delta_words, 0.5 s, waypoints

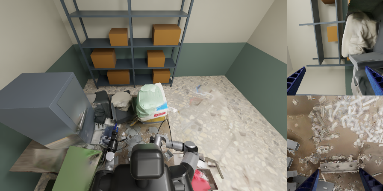R 127 1241 341, 0 100 0, 98 0 -18, 66. L -259 1008 533, 11 -8 99, -5 99 8, 103. Camera 1253, 1 72 69, 100 -1 0

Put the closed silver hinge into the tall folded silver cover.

R near 1 tipaway 0 close 22 L right 0 tipaway 0 open 1
